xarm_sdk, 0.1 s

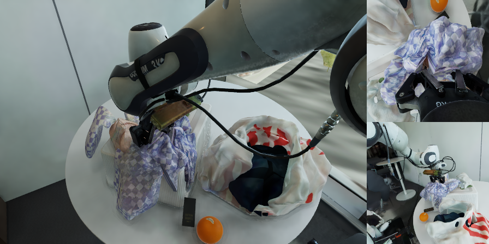R 585 241 192, 0 1 -100, -42 91 1, 66. Camera 77 340 706, 72 -27 -64, -35 -94 0
arm.set_servo_cartesian([585.3, 240.9, 191.7, 179.7, 0.2, -155.4])
arm.set_gripper_position(638)

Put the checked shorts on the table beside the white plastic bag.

arm.set_servo_cartesian([587.9, 239.6, 181.6, 180.3, -0.1, -154.9])
arm.set_gripper_position(244)
